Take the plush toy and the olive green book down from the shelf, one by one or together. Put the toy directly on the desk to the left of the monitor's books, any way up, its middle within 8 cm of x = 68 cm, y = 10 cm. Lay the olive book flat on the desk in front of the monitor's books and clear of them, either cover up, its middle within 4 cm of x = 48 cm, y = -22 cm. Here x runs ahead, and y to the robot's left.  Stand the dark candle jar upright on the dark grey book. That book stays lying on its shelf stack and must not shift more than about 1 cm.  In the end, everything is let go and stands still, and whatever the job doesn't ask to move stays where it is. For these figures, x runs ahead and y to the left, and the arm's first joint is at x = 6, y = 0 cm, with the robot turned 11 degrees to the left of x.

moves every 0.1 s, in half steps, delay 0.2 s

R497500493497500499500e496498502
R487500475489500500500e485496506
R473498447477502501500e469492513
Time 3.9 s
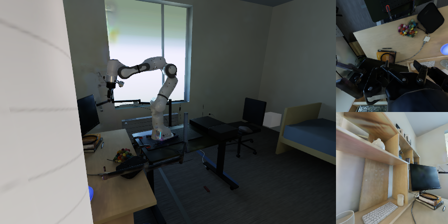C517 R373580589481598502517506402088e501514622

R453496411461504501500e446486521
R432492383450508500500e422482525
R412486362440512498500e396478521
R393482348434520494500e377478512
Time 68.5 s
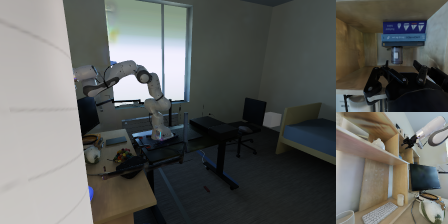C517 R292533507409525467534500406088e446520579

hold
hold
hold
hold
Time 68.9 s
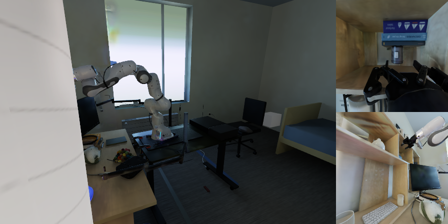C517 R291532507409524467534500406088e446521579

hold
hold
hold
hold
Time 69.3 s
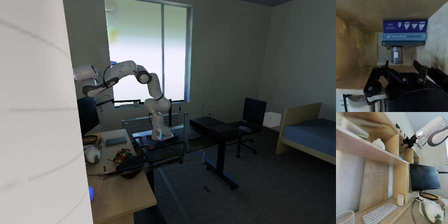C517 R291532507409524467534500406088e446521578

hold
hold
hold
hold
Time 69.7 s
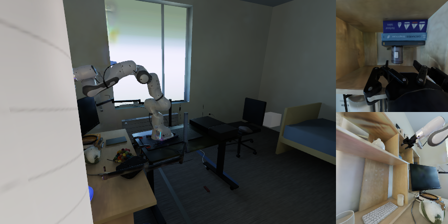C517 R291532507409525467534500406088e446521578

hold
hold
hold
hold
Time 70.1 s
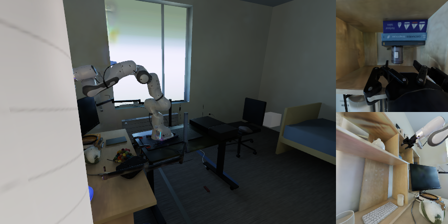C517 R291532507409525467534500406088e446521578

done
